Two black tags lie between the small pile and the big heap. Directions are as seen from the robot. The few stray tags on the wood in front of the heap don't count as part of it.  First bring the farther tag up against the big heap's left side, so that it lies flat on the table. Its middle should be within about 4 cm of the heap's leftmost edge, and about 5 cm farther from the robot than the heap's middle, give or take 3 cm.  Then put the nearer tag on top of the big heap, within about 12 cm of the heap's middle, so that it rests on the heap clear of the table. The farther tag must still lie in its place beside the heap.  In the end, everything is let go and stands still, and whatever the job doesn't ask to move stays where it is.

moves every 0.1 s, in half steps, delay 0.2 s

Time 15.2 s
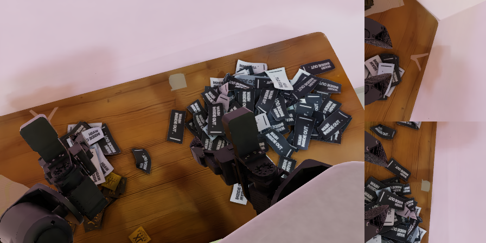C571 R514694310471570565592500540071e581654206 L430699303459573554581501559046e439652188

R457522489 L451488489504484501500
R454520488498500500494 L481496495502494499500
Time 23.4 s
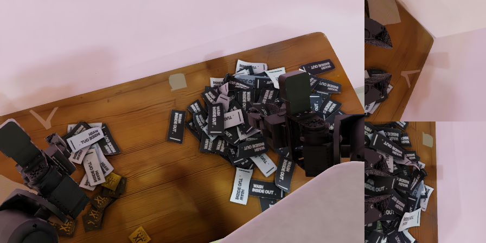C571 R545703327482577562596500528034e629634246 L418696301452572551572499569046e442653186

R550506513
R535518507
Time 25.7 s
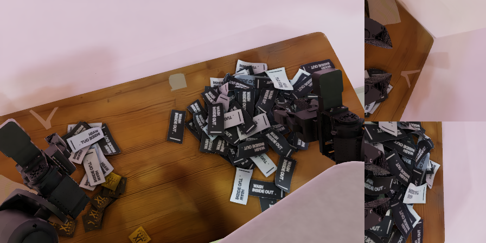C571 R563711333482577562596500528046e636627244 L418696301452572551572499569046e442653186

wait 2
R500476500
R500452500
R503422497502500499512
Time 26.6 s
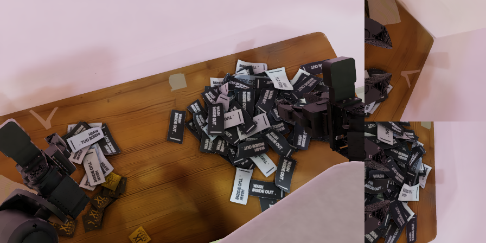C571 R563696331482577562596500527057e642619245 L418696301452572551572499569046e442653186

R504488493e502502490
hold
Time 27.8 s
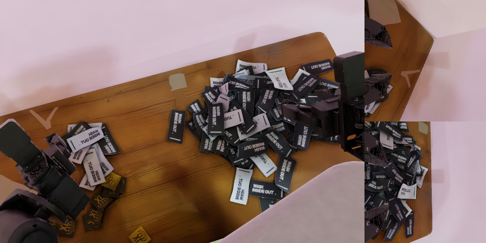C571 R564689329483577562596500528070e644614245 L418696301452572551572499569046e442653186

hold
hold
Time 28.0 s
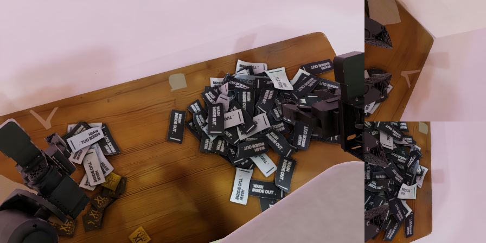C571 R564689329483577562596500528070e644614245 L418696301452572551572499569046e442653186

hold
hold
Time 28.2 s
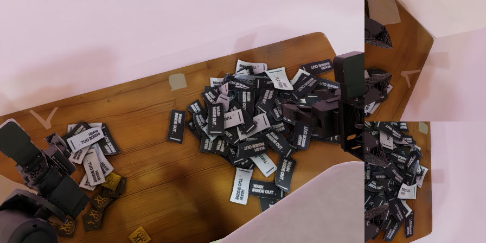C571 R564689329483577562596500528070e644614245 L418696301452572551572499569046e442653186

done
